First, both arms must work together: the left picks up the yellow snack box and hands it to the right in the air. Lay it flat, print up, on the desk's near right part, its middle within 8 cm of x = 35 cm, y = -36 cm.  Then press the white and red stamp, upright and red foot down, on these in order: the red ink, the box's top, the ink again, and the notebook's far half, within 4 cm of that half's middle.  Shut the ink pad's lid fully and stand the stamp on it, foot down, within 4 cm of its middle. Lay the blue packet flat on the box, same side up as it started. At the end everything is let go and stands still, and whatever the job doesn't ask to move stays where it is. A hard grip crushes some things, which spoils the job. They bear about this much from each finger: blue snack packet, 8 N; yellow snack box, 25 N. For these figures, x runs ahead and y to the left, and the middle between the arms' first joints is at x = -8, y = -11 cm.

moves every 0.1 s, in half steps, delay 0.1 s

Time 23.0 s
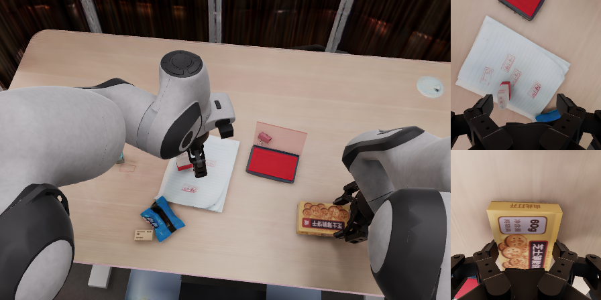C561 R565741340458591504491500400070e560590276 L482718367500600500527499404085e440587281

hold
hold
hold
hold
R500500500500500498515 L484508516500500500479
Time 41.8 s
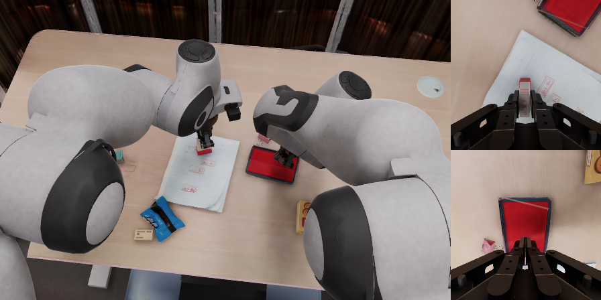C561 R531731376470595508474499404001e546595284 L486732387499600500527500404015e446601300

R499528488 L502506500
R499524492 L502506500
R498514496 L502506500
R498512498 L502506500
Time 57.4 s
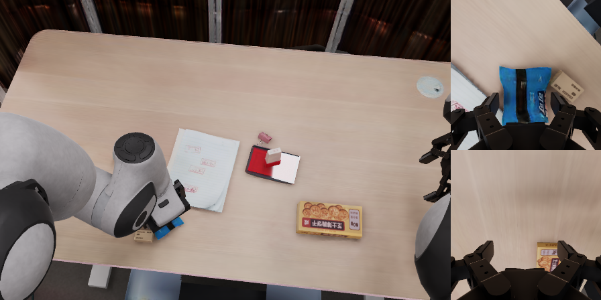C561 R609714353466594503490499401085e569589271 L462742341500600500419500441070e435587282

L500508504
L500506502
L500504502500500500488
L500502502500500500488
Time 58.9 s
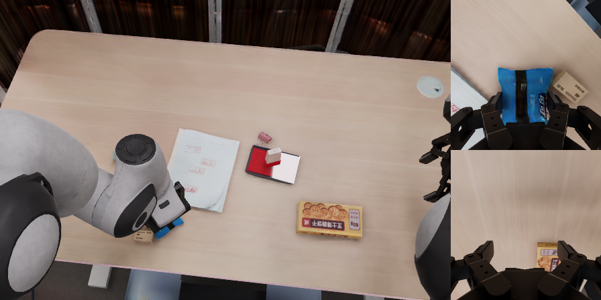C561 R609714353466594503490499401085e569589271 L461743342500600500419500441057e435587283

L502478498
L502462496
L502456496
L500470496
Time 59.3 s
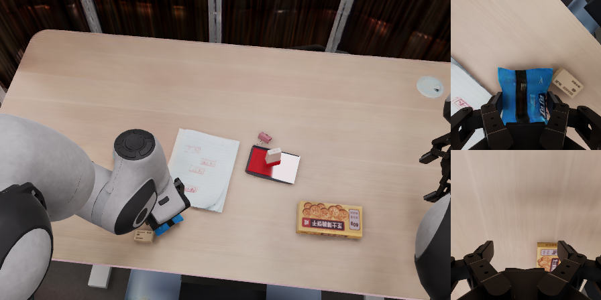C561 R609714353466594503490499401085e569589271 L461737342500600500419500441057e435585279

L502490496
L502504496
hold
hold
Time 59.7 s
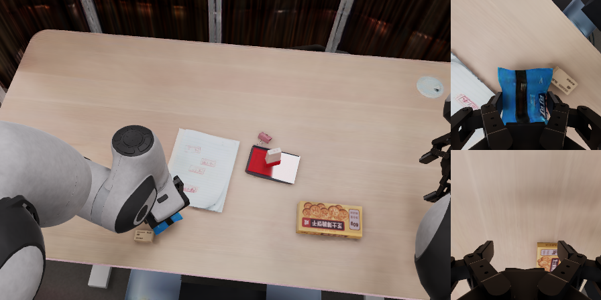C561 R609714353466594503490499401085e569589271 L461736342500600500419500441057e435584276

hold
hold
hold
hold
hold
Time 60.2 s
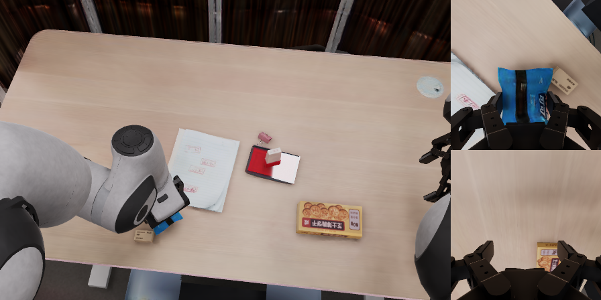C561 R609714353466594503490499401085e569589271 L462735342500600500419500441057e435584275

hold
L526488499500492500500
L550476498500486500500
L574474498500484502500
L574486500500484502500
L569498502500484500500
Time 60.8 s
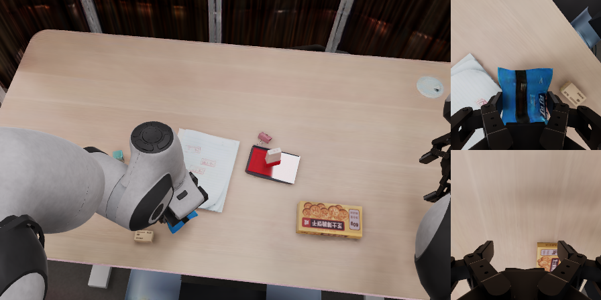C561 R609714353466594503490499401085e569589271 L474731341500600500426500432057e438583274

L569502502500484500500
L570500500500484500500
L574498500500484502500
L573500502500484502500
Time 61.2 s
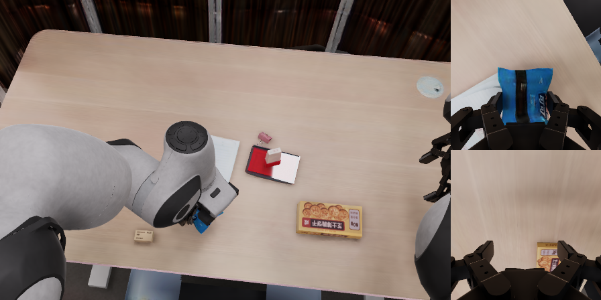C561 R609714353466594503490499401085e569589271 L487731341501600500434501425057e441585276

L571500504500484502500
L571502502500482500500
L571502502500482500500
L571502502500484502500
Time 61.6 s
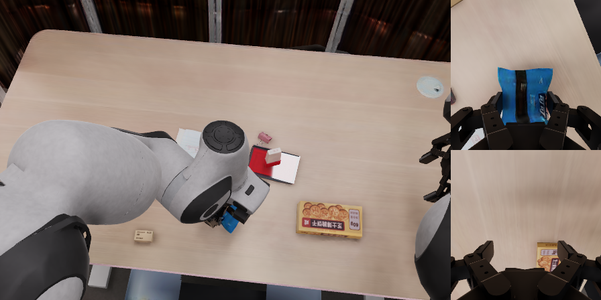C561 R609714353466594503490499401085e569589271 L501730341501600500444500417057e446587279

L571500504500484502500
L571500504500484502500
L571502502500484502500
L571502502500484502500
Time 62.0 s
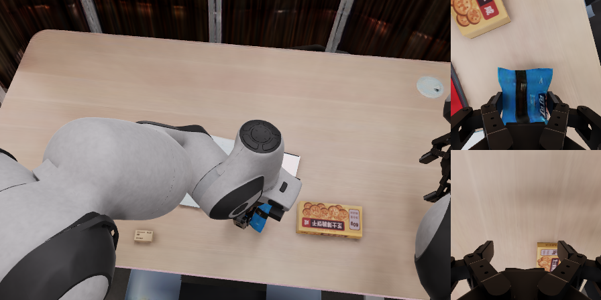C561 R609714353466594503490499401085e569589271 L516730340500600500454500411057e451590282

L571502504500484502500
L569502504500484502500
L569502504500484502500
L571502504502484500500
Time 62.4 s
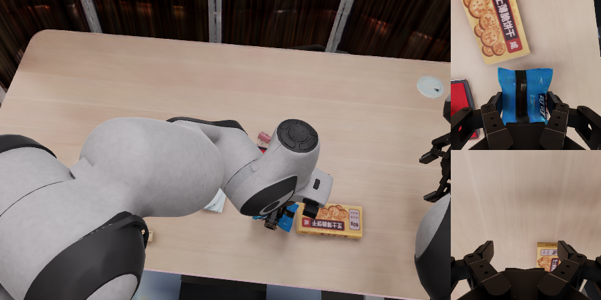C561 R609714353466594503490499401085e569589271 L531730340500600499464499407057e458594285

L571502504502484502500
L571504504502484502500
L573504504500484502500
L571506506500484502500
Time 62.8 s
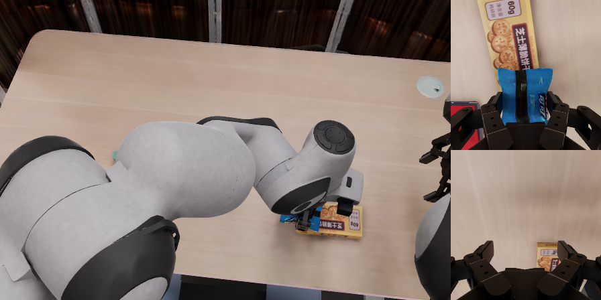C561 R609714353466594503490499401085e569589271 L546730340501600499476500403057e465599287

L561510505500484502500
L543510503502490502500
L530516503502492502500
L525518505502492502500
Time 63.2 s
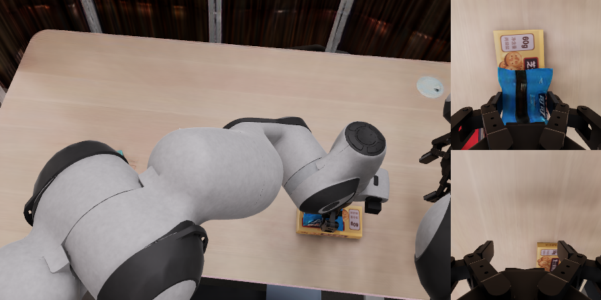C561 R609714353466594503490499401085e569589271 L558731340500600499485499401057e472606288

L527520505500492502500
L523518504500494502500
L515512504502494500500
L507512505
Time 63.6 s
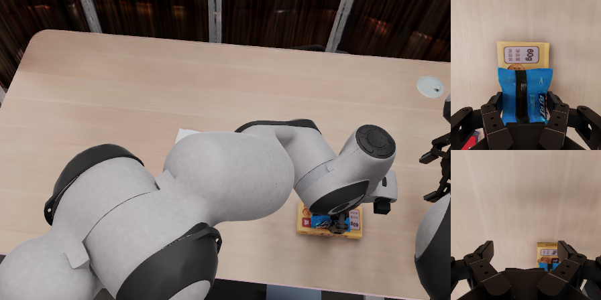C561 R609714353466594503490499401085e569589271 L562734340500600499490499401057e475609289

L502518502
L500520502
L500514504
L500512504
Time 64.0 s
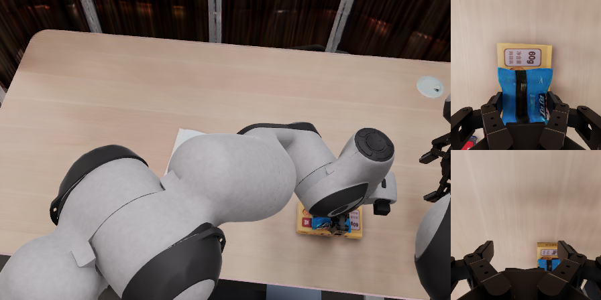C561 R609714353466594503490499401085e569589271 L562737340501600499490499400057e476610290

L500512504
L500512504
L502508504
L500504504
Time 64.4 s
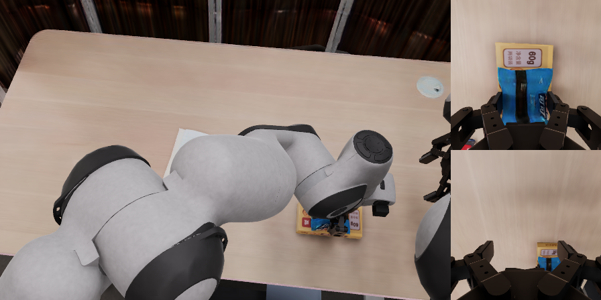C561 R609714353466594503490499401085e569589271 L562738340501600499490499400057e476611290

L500504504
L498504502
L498504502
hold
